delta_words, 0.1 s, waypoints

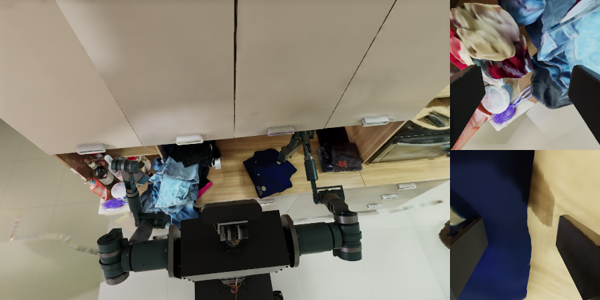R 353 1368 726, 0 100 1, 77 0 64, 52. L -447 1114 521, -2 95 32, 79 21 -58, 63. Camera 1393, -2 86 50, 100 2 0

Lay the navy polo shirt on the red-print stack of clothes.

R down 2 near 1 tipaway 0 L tipaway 0 open 1
